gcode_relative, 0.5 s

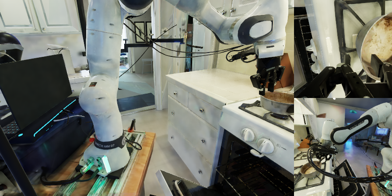R 630 238 118, 21 11 -97, 87 44 24, 36. Camera 294 -442 350, -25 89 -38, 97 25 -6

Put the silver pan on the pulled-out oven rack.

G91 G1 X9.2 Y3.7 Z-36.2 A0.1 B0.1 C0.1 S36.3
